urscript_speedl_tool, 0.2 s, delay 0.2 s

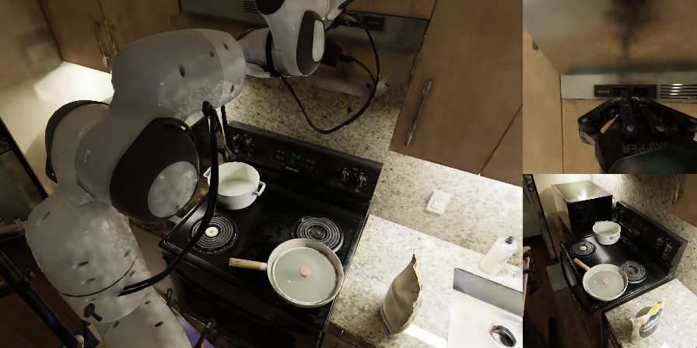R 225 218 852, 61 31 73, -76 -1 65, 3. Camera 1097, 0 65 76, 100 0 0

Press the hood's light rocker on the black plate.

speedl(in_tool([-0.003, 0.000, -0.040, 0.00, -0.02, -0.01]), a=5)
rq_move(77)
